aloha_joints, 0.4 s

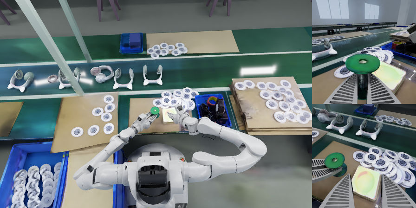R joints -25 -87 -53 -150 111 -32 -49, 501 -141 195, 68 25 -69, 39 -92 5, 70. L joints 71 46 32 -121 -37 21 2, 543 -6 100, 71 -62 -34, -65 -76 0, 21. Camera -194 -31 1414, 53 1 -85, -2 -100 -3
[1.241, 0.804, 0.556, -2.111, -0.653, 0.361, 0.030, 0.17, -0.432, -1.521, -0.933, -2.614, 1.937, -0.550, -0.849, 0.59]

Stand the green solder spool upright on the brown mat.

[1.263, 0.765, 0.526, -2.066, -0.633, 0.350, 0.041, 0.14, -1.179, -1.544, -0.291, -2.618, 1.838, -0.445, -0.878, 0.52]
